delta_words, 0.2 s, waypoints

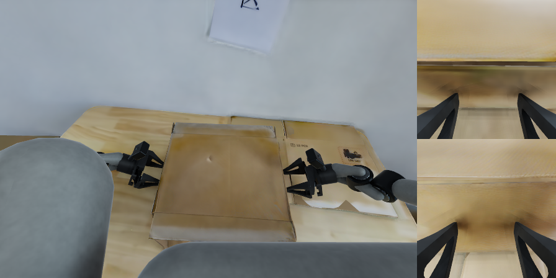R 248 551 348, -91 42 6, 6 0 100, 60. L -138 559 372, 91 42 -5, -6 2 -100, 60. Base. Camera 632, 1 72 69, 100 -1 0

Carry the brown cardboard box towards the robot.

R left 1 up 3 near 1 tipright 1 open 1 L right 4 up 6 near 2 tipnear 1 close 1 B500500500
